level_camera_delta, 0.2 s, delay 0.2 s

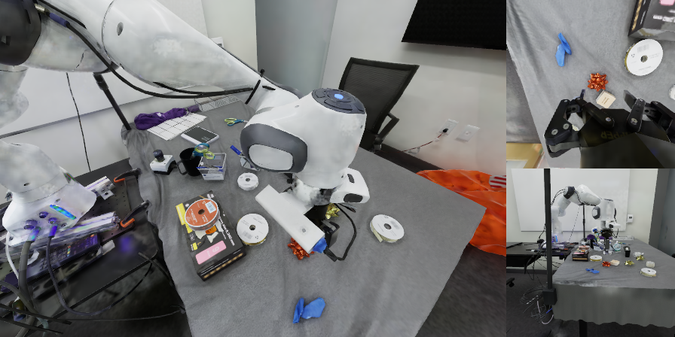R 104 438 232, 0 100 0, -58 0 81, 88. Camera 536, -4 67 74, 100 6 0

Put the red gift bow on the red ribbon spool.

R508561497500500500500
